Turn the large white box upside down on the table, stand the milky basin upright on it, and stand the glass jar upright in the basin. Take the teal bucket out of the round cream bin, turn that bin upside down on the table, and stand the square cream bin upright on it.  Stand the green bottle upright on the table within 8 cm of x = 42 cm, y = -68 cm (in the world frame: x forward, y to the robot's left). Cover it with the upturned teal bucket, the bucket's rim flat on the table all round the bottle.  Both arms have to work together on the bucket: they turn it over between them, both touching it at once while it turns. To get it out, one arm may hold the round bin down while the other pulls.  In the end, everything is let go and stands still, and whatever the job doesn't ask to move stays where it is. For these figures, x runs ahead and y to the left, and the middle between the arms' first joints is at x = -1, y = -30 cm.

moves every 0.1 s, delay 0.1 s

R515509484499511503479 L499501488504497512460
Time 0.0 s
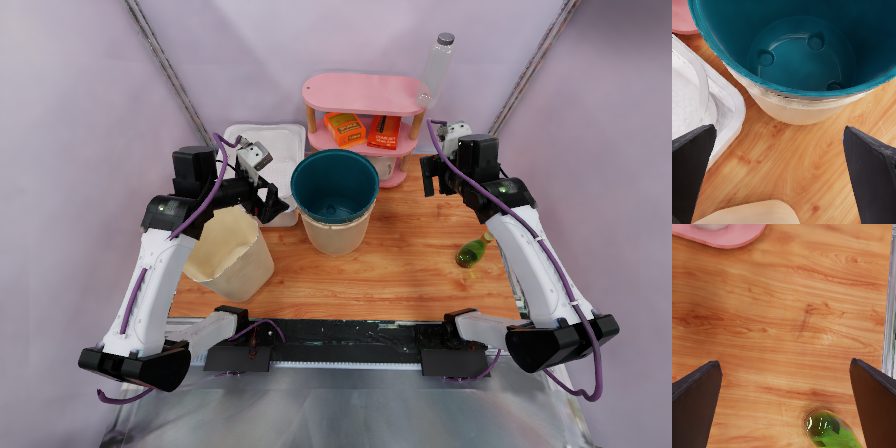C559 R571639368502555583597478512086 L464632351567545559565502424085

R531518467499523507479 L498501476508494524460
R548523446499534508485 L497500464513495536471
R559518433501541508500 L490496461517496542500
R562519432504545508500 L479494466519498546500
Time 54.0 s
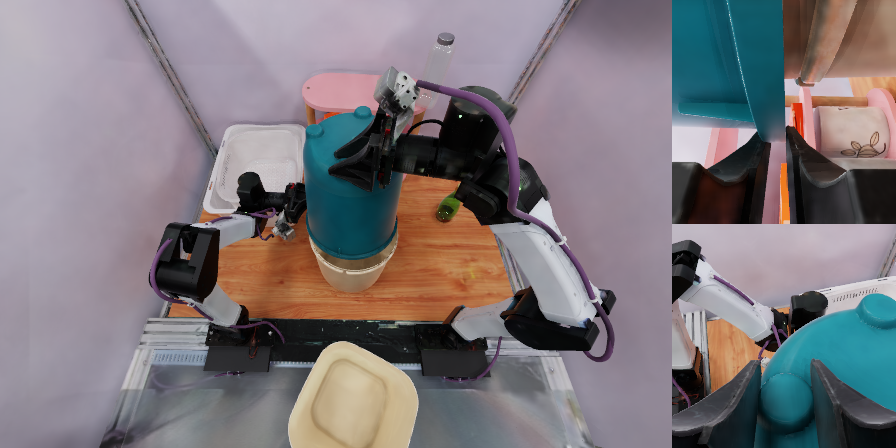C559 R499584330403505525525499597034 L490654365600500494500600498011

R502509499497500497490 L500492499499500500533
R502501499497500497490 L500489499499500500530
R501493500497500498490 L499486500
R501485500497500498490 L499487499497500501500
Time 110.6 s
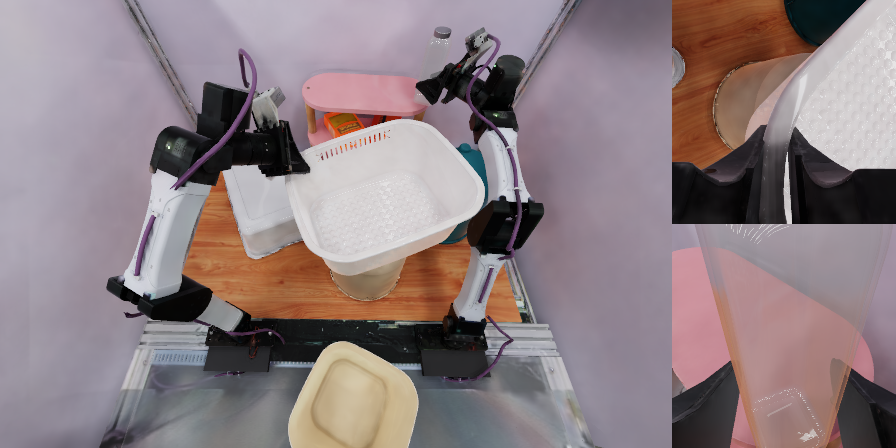C559 R560607429433492574574503567060 L483612353559558557580450467013

R501499502
R501502503
R501504503
R500505502
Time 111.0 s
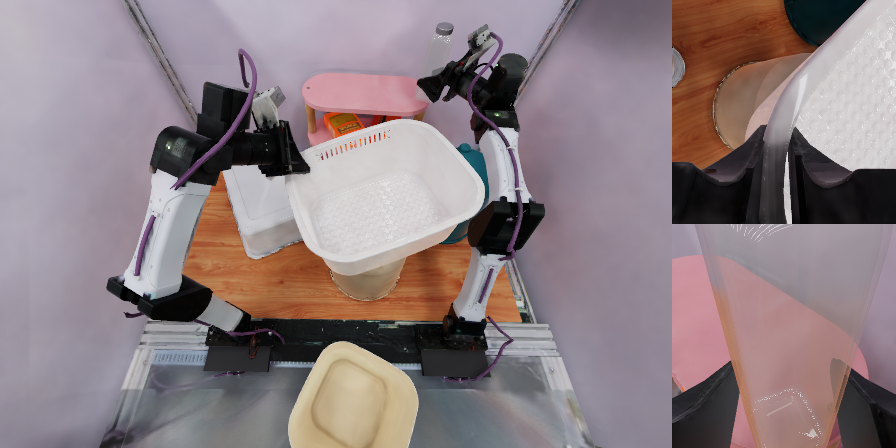C559 R561605429433490574574500567060 L483612353559558557580450467013

R500506502
R500506502
R500506502
R500506502
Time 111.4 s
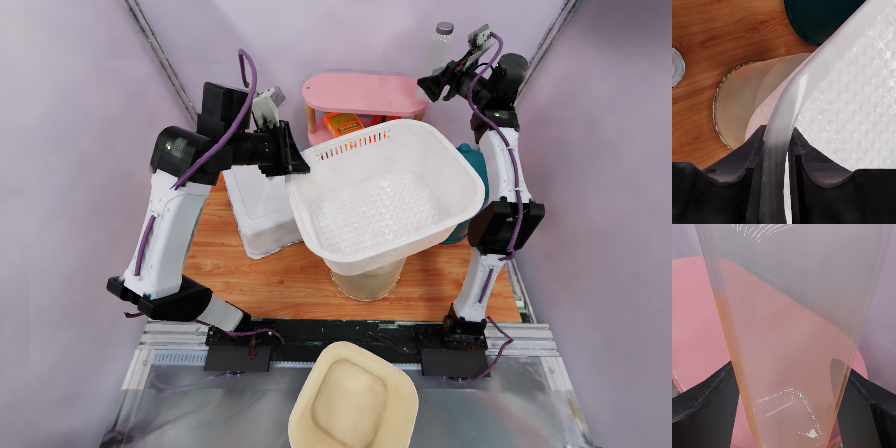C559 R561605429433489574574500567060 L483612353559558557580450467013

R500506502
R500506502 L489488503499490499490
R500506502 L478477505498480497490
R500505502 L456474502499469496490
R500504502 L435481498499461496490
R499499487498499500490 L420495491498455498490
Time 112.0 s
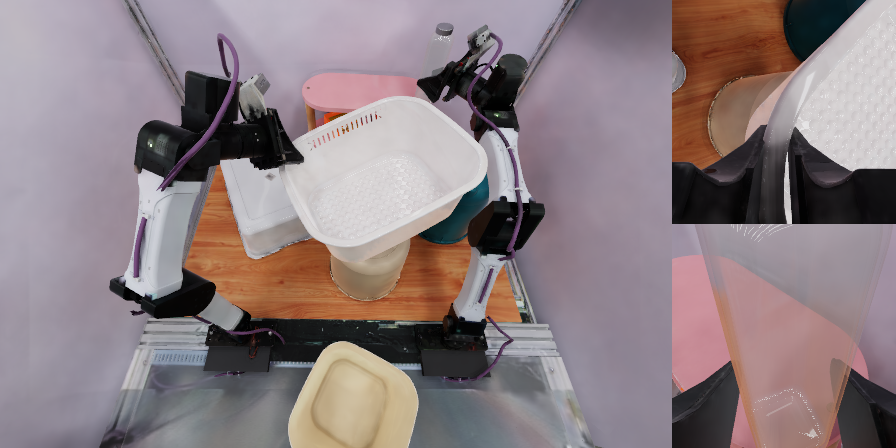C559 R561605429433490574574500567060 L475605355549555568582446483013

R498494472499497500490 L413499484499452499490
R483487459499491500490 L415503481501451500490
R469470450503485500490 L418506484501451500490
R449461448506479500490 L423510491502450501490
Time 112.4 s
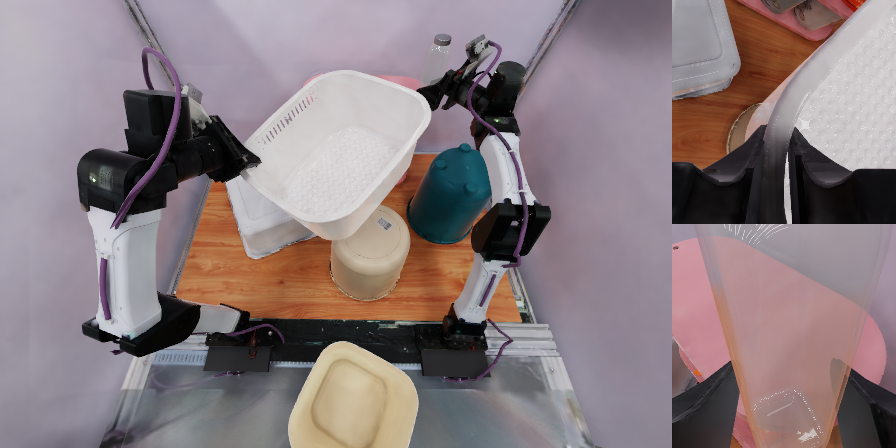C559 R559607422431493572572505570060 L452603348517553583581444519013

R435467450505476500490 L424511497502449501490
R421480454503474500490 L428514504503450501490
R417490458500473500490 L430513508505451501490
R421497461499475500490 L438519516506456501490
